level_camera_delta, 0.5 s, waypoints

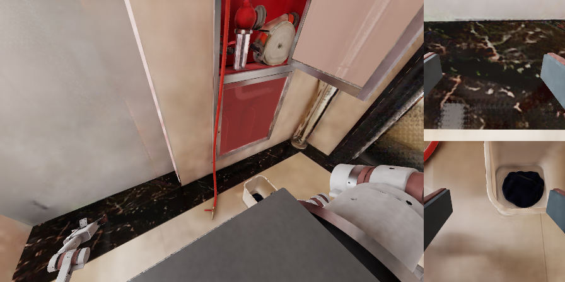R 337 835 391, -23 85 47, 91 1 42, 78. L -634 819 274, -36 68 64, 88 2 47, 78. Base. Head -29 41. Camera 1135, 0 66 75, 100 0 0

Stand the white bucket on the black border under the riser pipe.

R500500500500500500500 L500500500 B522511500
